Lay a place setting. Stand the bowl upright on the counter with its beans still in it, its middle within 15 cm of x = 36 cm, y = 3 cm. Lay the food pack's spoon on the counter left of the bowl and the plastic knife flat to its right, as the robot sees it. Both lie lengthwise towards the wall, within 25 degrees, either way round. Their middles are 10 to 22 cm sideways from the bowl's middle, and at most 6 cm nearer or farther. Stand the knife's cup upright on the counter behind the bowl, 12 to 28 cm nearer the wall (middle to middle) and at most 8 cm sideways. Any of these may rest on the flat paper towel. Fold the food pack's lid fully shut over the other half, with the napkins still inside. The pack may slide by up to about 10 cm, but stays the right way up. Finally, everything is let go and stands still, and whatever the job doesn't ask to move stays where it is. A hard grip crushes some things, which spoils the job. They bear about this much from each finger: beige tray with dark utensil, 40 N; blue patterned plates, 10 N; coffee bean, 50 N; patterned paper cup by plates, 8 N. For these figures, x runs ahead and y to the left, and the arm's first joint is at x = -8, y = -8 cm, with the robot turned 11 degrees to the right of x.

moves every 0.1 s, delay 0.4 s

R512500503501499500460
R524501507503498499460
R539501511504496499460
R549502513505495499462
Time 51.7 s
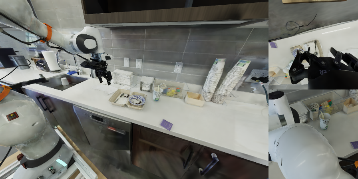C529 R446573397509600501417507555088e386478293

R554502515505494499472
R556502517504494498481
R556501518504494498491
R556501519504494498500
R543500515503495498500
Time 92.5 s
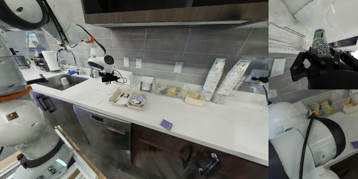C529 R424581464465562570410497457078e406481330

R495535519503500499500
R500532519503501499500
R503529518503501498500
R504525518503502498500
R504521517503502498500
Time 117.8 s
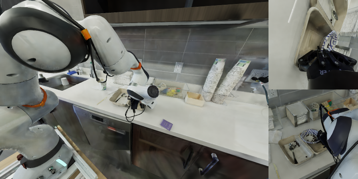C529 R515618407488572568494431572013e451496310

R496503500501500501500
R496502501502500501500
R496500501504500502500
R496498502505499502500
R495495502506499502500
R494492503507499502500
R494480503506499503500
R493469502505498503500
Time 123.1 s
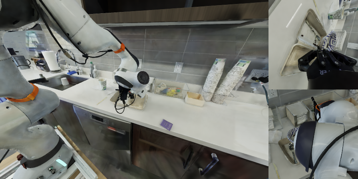C529 R488596409475568569481427566013e422481315

R453500492498495498500
R448501493498493498500
R459501492498495498500
R458501493498495497500
R456501494498495497500
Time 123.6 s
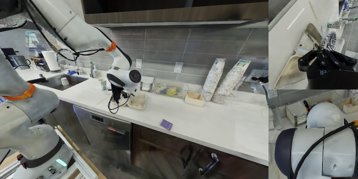C529 R473596409470569566475427564013e411479318

R450502496498493497500
R460503495498495498500
R459503495498495497500
R458503496498495497500
R452503498498493498500
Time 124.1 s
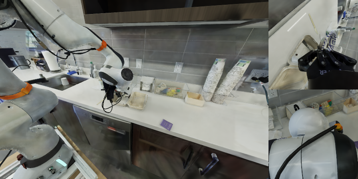C529 R458596410464569563467428561013e400478321

R462504497498495498500
R462504498498495497500
R460504500499494497500
R454505502499493498500
R464505500498495498500
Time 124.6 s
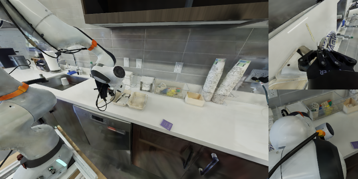C529 R443596412459570558460429558013e389478321

R464507500498495498500
R463508501498495498500
R458510504498494498500
R457518505498494498500
R459526505498495497500
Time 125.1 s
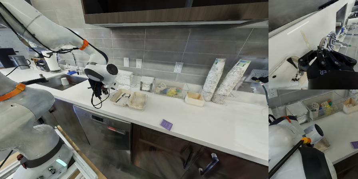C529 R428596415454572553452430553013e382479320

R469528502498497497500
R476535501
R484537500499500499500
R488537500
R492529499
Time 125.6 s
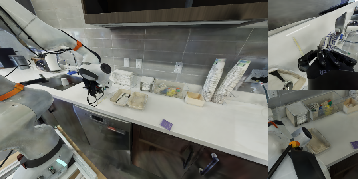C529 R413599419450573547446431549013e378480320

R496526499
R499524499
R500522500
R499520500
R499517501
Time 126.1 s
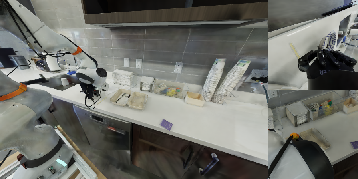C529 R406608419451575545443433548013e384479322

R500513502
R501512502
R502512502
R502512501
R502510500
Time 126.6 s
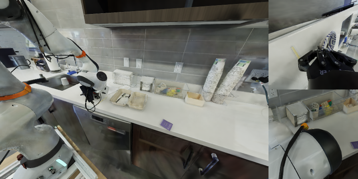C529 R405614419450574545443433548013e394479324

R501507500
R502505500
R502504499
R502504499
R502504498
